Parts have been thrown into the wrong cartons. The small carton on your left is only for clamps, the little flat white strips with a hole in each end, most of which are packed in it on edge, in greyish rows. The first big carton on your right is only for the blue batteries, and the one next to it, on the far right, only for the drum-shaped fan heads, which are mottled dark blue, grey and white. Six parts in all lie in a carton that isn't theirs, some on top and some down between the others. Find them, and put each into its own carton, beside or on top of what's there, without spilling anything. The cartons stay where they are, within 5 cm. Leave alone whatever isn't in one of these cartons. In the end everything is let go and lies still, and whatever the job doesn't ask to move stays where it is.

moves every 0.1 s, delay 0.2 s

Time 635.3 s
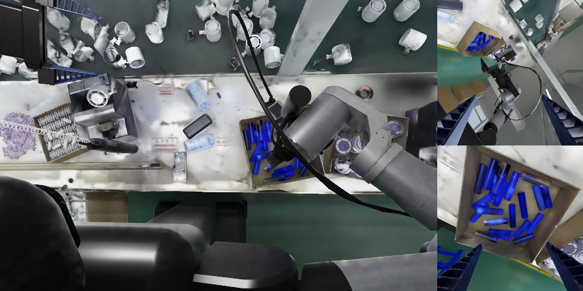C583 R539682268500600499582500557103e573583226 L437614310588548498530448580103e350602257

hold
hold
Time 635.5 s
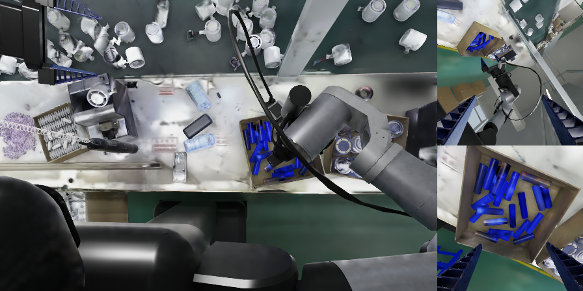C583 R539682268500600499582500557103e573583226 L437614310588548498530448580103e350602257

done
